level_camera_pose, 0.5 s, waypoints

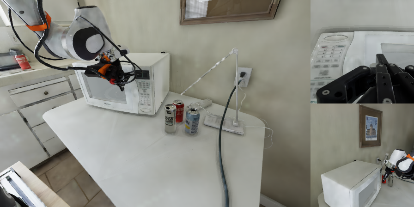R -181 250 603, 9 94 33, -96 -1 28, 0. Camera 457, -2 50 87, 100 5 0
R455562401509594533404499528000

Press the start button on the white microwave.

R475590397515587547405500531000
